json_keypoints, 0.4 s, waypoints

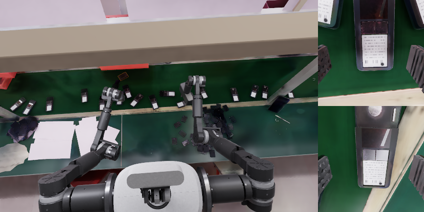R 610 -231 55, 1 1 -100, -96 -29 -1, 73. L 652 273 53, 26 -3 -96, -11 -99 0, 72. Camera 14 -15 1316, 41 -2 -91, -7 -100 -1
{"right": {"points": [609.0, -232.2, 175.0, 654.8, -217.9, 55.5, 565.5, -244.7, 54.5]}, "left": {"points": [620.0, 276.8, 168.8, 646.5, 227.1, 53.2, 656.7, 319.0, 53.0]}}

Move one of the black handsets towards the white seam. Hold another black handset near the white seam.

{"right": {"points": [607.2, -234.4, 167.2, 652.4, -220.6, 47.5, 563.6, -246.8, 46.8]}, "left": {"points": [621.8, 275.0, 162.2, 649.2, 226.4, 46.3, 659.4, 318.3, 47.1]}}
